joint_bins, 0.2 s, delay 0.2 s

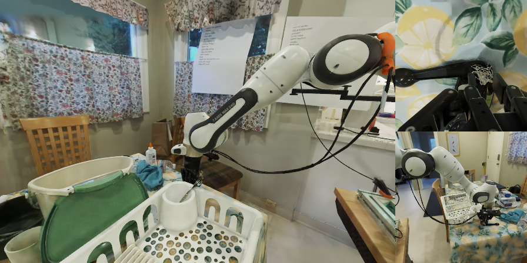R joints -7 60 5 -78 2 138 -66, 715 -24 40, 0 9 -100, -89 46 5, 27. Camera 456 522 476, 38 -89 -26, -91 -41 4

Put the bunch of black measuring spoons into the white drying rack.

128 130 128 128 128 130 128 79
